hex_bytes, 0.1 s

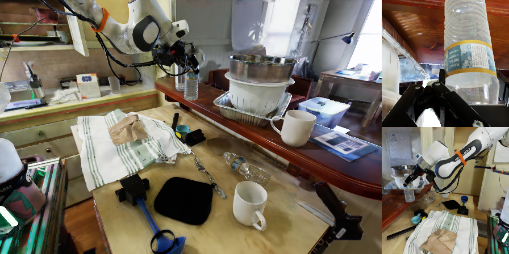R 10 167 857, 53 73 44, -66 3 75, 62. Camera 483, 1 47 88, 100 -3 0

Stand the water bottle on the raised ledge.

7A287D85F7D77F87E6C03
